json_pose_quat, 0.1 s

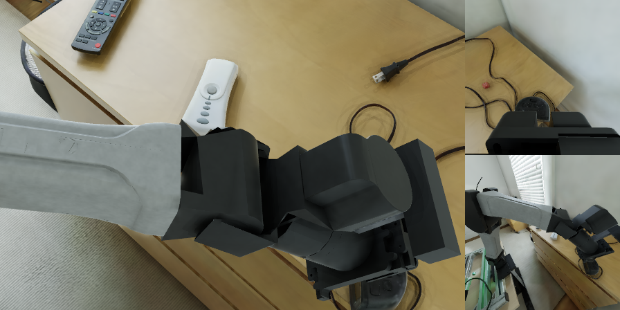R 386 355 110, 51 48 -71, 68 -73 0, 0. Camera 406 127 662, -33 39 -86, 76 65 0
{"arm": {"position": [0.386, 0.355, 0.110], "rotation": [0.142, -0.860, -0.338, -0.355], "gripper": 0.000}}

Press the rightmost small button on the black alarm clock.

{"arm": {"position": [0.410, 0.381, 0.099], "rotation": [0.146, -0.853, -0.336, -0.371]}}
